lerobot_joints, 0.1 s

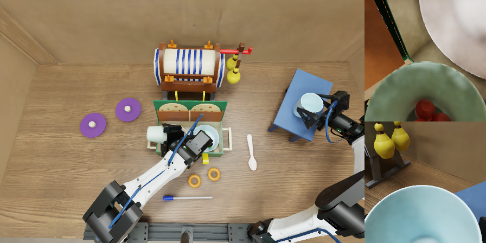R joints -42 118 90 -30 -67 -55, 448 -442 197, 77 55 -32, 57 -82 -3, 92. L joints -44 109 73 -44 -55 44, 358 92 119, 63 52 -58, -73 13 -67, 75. Camera 148 -5 869, 33 3 -94, 0 -100 -3
{"right_j1.pos": -42.2, "right_j2.pos": 117.8, "right_j3.pos": 89.6, "right_j4.pos": -30.0, "right_j5.pos": -67.2, "right_j6.pos": -54.6, "right_grip.pos": 99, "left_j1.pos": -43.6, "left_j2.pos": 109.1, "left_j3.pos": 72.6, "left_j4.pos": -44.1, "left_j5.pos": -54.8, "left_j6.pos": 44.3, "left_grip.pos": 81}

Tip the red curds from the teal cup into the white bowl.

{"right_j1.pos": -42.2, "right_j2.pos": 117.8, "right_j3.pos": 89.6, "right_j4.pos": -30.0, "right_j5.pos": -67.2, "right_j6.pos": -54.6, "right_grip.pos": 100, "left_j1.pos": -46.1, "left_j2.pos": 118.5, "left_j3.pos": 81.3, "left_j4.pos": -55.2, "left_j5.pos": -68.8, "left_j6.pos": 36.9, "left_grip.pos": 69}
